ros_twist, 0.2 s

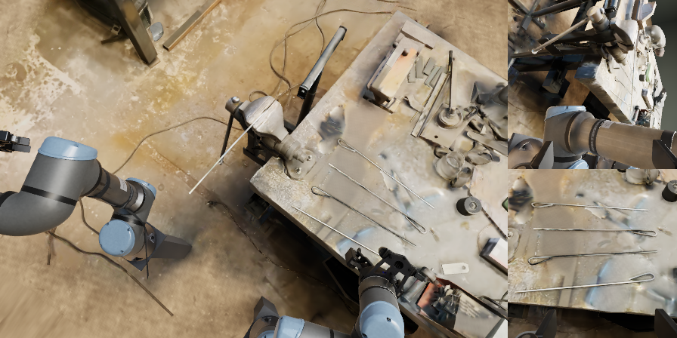R 372 -374 377, 48 -1 -88, -2 -100 0, 88. L 101 610 386, 46 -71 -53, 24 -47 85, 88. Camera 195 -110 1311, 22 15 -96, 56 -83 0

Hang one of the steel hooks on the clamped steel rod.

right_twist: {linear: {x: 0.000, y: 0.000, z: 0.000}, angular: {x: 0.00, y: 0.00, z: 0.00}}
right_gripper: {position: 0.088}
left_twist: {linear: {x: 0.000, y: 0.000, z: 0.000}, angular: {x: 0.00, y: 0.02, z: 0.01}}
left_gripper: {position: 0.088}
